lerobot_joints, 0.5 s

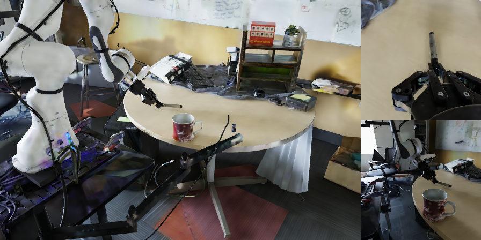R joints 26 39 -15 -125 -85 142 -27, 550 -31 24, 36 -66 -66, -88 -48 0, 18. Camera -433 -858 656, 71 50 -49, 57 -82 0
{"j1.pos": 25.7, "j2.pos": 38.8, "j3.pos": -15.3, "j4.pos": -125.1, "j5.pos": -84.9, "j6.pos": 142.0, "j7.pos": -26.6, "grip.pos": 21}

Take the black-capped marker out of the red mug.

{"j1.pos": 25.7, "j2.pos": 41.2, "j3.pos": -15.1, "j4.pos": -123.8, "j5.pos": -85.6, "j6.pos": 142.5, "j7.pos": -25.1, "grip.pos": 0}
